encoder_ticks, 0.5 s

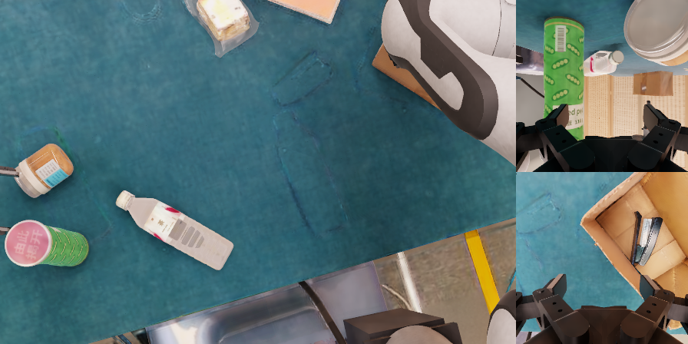R joints 1 4 -12 -129 3 129 -60, 503 -339 193, -7 4 -100, 5 -100 -4, 85. L joints 40 41 -2 -102 -35 75 -67, 413 373 130, -27 -93 -24, 96 -28 0, 85. Camera 215 -5 1077, 17 -4 -98, -20 -98 0
2065,2095,1913,581,2083,3513,1361,85,2500,2516,2029,882,1644,2898,1286,85

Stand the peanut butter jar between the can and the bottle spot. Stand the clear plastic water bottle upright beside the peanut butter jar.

2113,2075,1959,539,2033,3498,1420,85,2455,2399,2038,759,1601,3065,1251,85
